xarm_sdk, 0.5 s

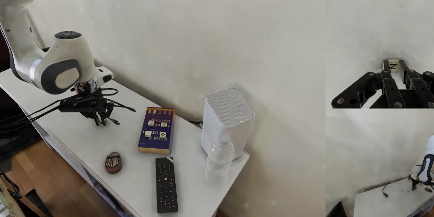R 414 -65 14, 0 0 -100, -64 77 0, 18. Camera 181 -616 595, 52 50 -70, 66 -75 -5
arm.set_servo_cartesian([414.2, -64.6, 13.6, -179.9, 0.2, -140.5])
arm.set_gripper_position(179)

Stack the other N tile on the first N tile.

arm.set_servo_cartesian([433.0, -95.3, 71.6, -180.3, 0.1, -141.2])
arm.set_gripper_position(0)
